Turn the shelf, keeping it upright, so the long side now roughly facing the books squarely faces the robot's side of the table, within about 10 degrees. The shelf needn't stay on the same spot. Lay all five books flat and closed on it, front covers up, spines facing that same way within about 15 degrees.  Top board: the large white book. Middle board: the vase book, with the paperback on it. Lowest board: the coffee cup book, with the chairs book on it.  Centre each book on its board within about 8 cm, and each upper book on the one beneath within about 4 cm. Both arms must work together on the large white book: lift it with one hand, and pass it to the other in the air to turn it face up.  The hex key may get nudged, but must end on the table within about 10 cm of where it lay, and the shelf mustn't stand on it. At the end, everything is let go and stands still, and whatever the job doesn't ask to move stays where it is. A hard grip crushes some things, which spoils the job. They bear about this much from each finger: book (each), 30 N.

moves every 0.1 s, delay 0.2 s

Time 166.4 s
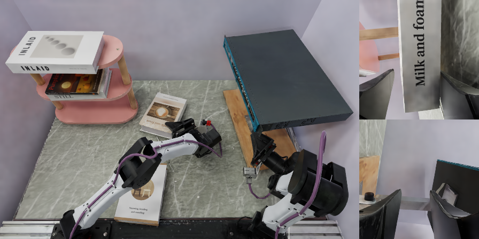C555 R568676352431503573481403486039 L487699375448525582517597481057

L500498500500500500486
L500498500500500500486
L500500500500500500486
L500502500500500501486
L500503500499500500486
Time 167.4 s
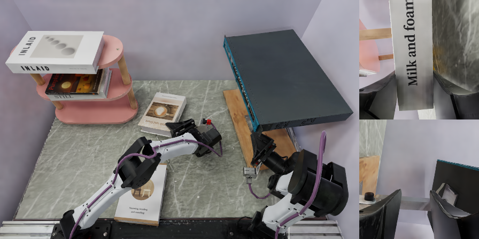C555 R568676352431503573481403486039 L487698376448524582517597482043

L500503500
L500503500
L500503500
L501503500
L501503500
L501503500
L501504500
L501505499
L501505499
L501505499
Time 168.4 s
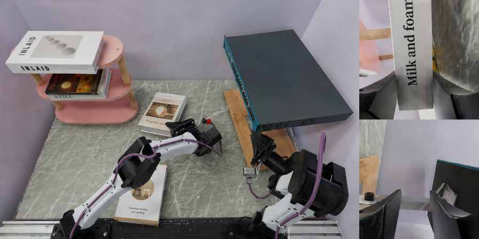C555 R568676352431503573481403486039 L487697376448524582517597482043

L501505499
L500505499
L500505499
L501500500501500504490
L501496500502501508490
L501488499503501511490
L501480499502501513490
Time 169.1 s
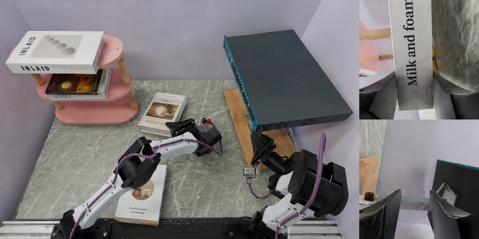C555 R568676352431503573481403486039 L487698376448523582516597483042

L501470498500502510490
L502461498498504506490
L499448496494506500490
L496434495491509493490
L489425493489511487490
